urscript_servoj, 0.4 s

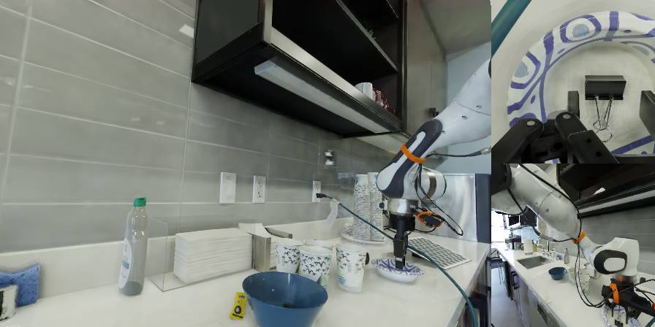R joints -36 21 -3 -114 3 137 -50, 478 -385 45, 2 -1 -100, -17 99 -1, 46. Camera 221 560 277, 75 -66 9, -67 -74 6
servoj([-0.6284, 0.3610, -0.0556, -1.9894, 0.0553, 2.3863, -0.8706])
rq_move(118)

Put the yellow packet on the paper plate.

servoj([-0.5437, 0.2035, -0.0357, -1.9835, 0.0112, 2.1951, -0.7020])
rq_move(121)
